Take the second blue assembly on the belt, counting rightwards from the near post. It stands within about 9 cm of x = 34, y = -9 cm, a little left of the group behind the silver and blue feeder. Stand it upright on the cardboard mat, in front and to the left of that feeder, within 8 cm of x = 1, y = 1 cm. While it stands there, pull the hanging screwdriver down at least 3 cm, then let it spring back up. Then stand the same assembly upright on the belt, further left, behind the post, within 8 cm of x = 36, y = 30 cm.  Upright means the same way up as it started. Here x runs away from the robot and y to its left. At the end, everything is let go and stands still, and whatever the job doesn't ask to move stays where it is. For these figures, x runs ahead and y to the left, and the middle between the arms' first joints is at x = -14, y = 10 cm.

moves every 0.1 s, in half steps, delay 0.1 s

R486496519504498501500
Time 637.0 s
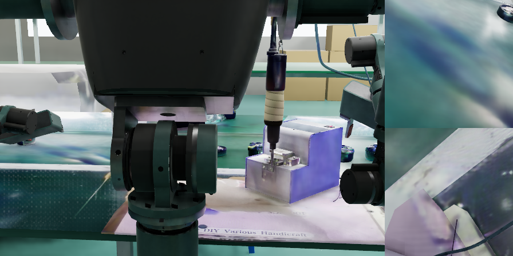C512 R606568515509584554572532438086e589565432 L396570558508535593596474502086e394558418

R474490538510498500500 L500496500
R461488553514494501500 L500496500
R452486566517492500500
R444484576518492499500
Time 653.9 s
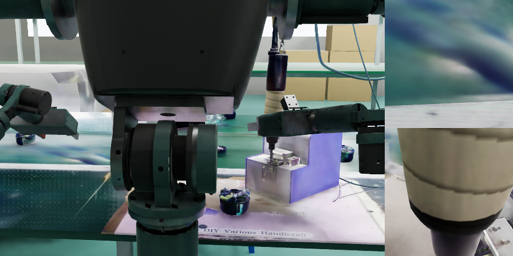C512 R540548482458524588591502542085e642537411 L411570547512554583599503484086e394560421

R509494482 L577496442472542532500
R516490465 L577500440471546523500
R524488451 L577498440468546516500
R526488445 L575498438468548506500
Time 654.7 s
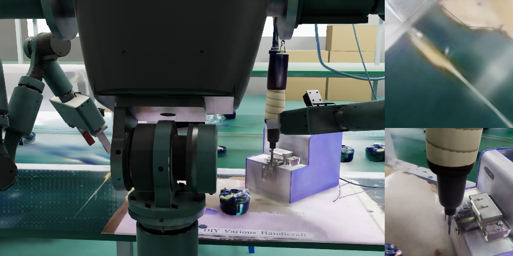C512 R547544467459523588591502542085e650525407 L445570518541587529560498420086e409566453

L591490437484552495500
L592488439491554496500
L594488440495556494500
L593488441496554492500e550484509
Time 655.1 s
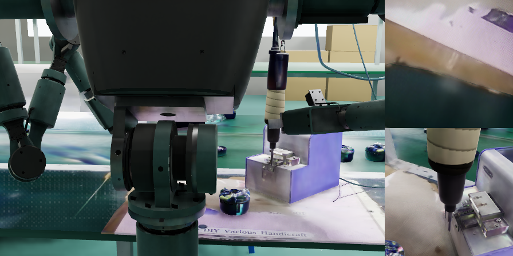C512 R548544466459523588591502542085e650524406 L464569504549587501524487404086e419563459

L593488441497554490500e550482507
L595490441498554489500
L594490443499554487500
L594492443500554483500
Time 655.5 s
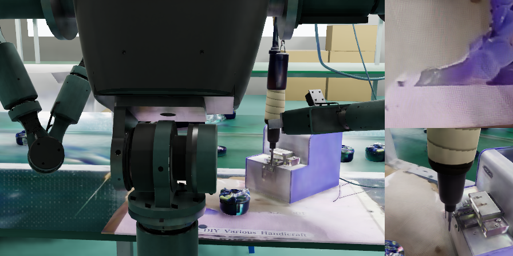C512 R548544466459523588591502542085e650524406 L482567493551584480486485402086e427561461

L594496443500554480500
L590502445500550480500
L587504449501546478500
L572512459500538480500
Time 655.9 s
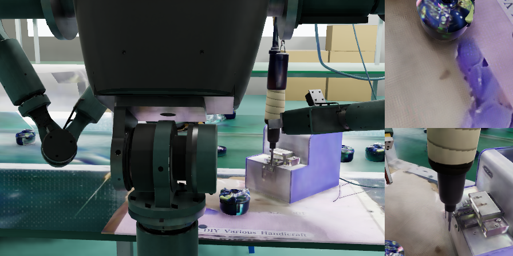C512 R548544466459523588591502542085e650524406 L505567479550576457442492419086e433557464

L559518467500528483500e521490495
L535522479501516488500e515494486
L518524489501508496500
L506516495
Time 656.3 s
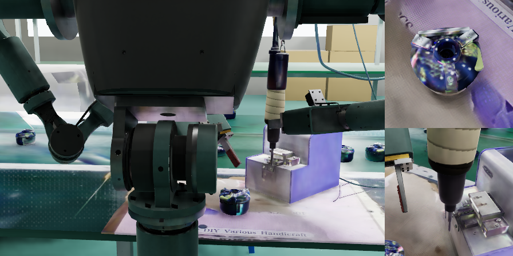C512 R548544466459523588591502542085e650524406 L516571473548571449427500431086e437556464

hold
hold
hold
L505512496
L509524492502502501500
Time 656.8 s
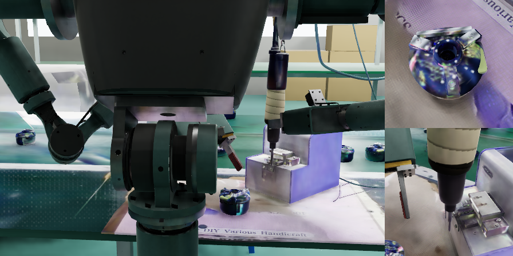C512 R548544466459523588591502542085e650524406 L517572472548571448427500432086e436556463

L512534487502504501500
L515542483502504501500
L516544482e508498472
L516544482500502503500e513496465
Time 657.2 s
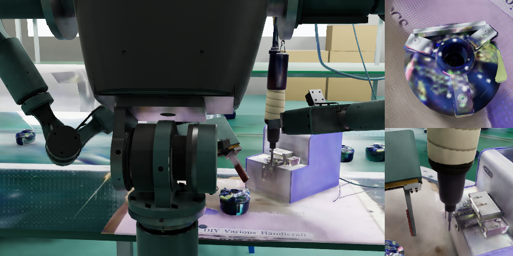C512 R548544466459523588591502542085e650524406 L520580470547572448425501434086e436556462

L514530481
L509520487
L505512494
L501504498e505498489
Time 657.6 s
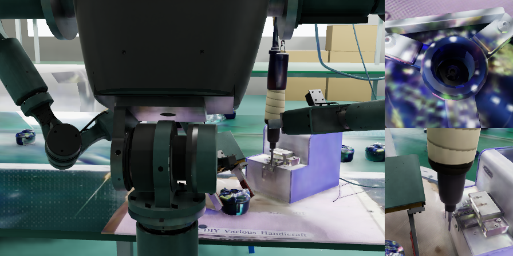C512 R548544466459523588591502542085e650524406 L522586467546572448425500434086e437556458

Le504498491
hold
hold
hold
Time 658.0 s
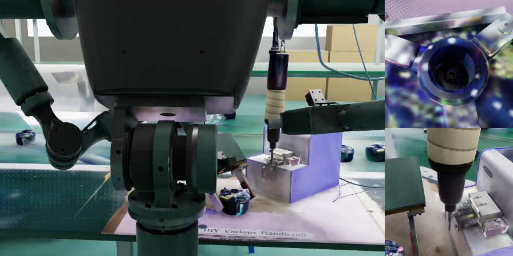C512 R548544466459523588591502542085e650524406 L523587466545572448424500434086e437556457

L500500500500500500460
L500500500500500500460
L500500500500500500464
L500500500500500500472
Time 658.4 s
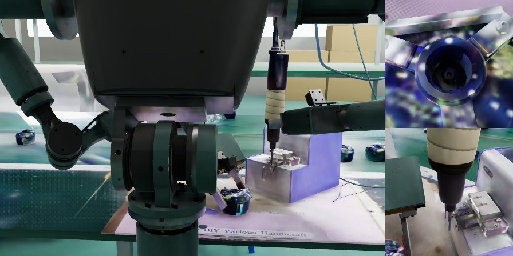C512 R548544466459523588591502542085e650524406 L522587466545572448424500435063e437556457

L500500500500500500472
L500500500500500500472
L492486504
L485472507501498498490
L461466519501492498490
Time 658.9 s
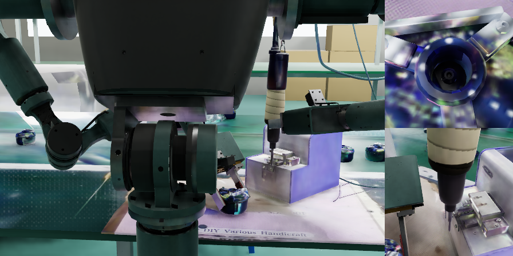C512 R548544466459523588591502542085e650524406 L521585467545572448424500435063e437556456

L439466529501488498490e488508476
L416474540503484500490e477512473
L400478548501480498490
L389484553501480498490
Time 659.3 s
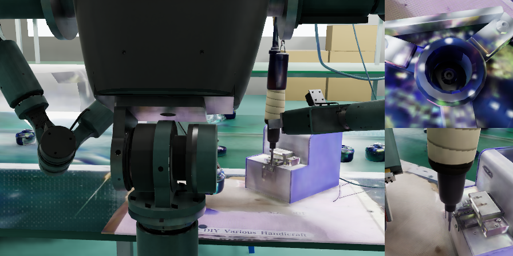C512 R548544466459523588591502542085e650524406 L507577474552572454432503427063e433558453

L385488555501480498490
L387492556502478497490
L387494556502478497490
L384496556500480497490
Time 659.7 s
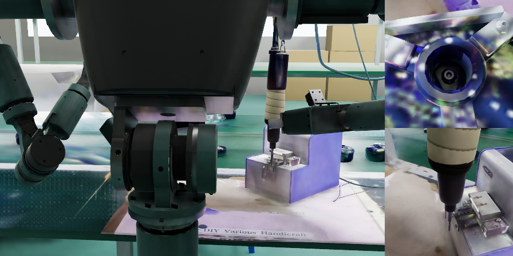C512 R548544466459523588591502542085e650524406 L482575486560571464445504417063e424562452

L386496558500480497490
L387496559502478497490e446512530
L388498562503478500490e435512534
L390502568503480502490
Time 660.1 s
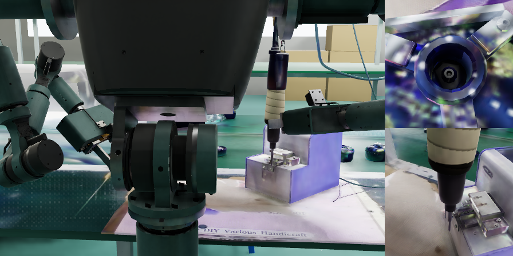C512 R548544466459523588591502542085e650524406 L460574497566570472457505410063e416564455

L394502574505480504490
L406502587504480505490
L418504601502480504490
L436502614500482503490
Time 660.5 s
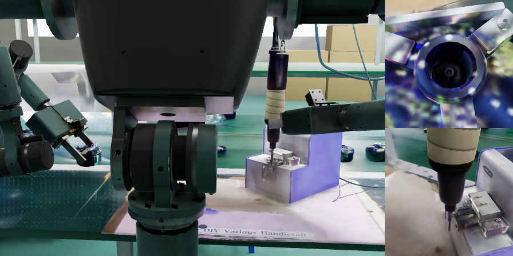C512 R548544466459523588591502542085e650524406 L437575514568572485472506404063e404564466

L450500622499484504490e444478583
L469498626498486503490e452472586
L483498629496486502490
L514494627496486499490
